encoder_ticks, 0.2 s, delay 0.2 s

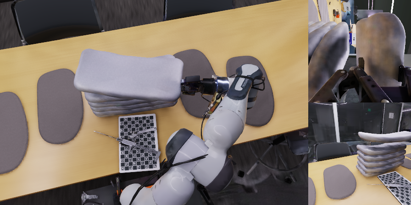R joints -53 27 9 -96 64 60 -39, 504 -153 347, 8 100 0, 1 0 100, 49. Camera -5 -5 1299, 42 -5 -91, -7 -100 2
1449,2354,2152,959,2773,2726,1608,49

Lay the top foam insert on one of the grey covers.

1432,2349,2147,947,2794,2746,1598,9
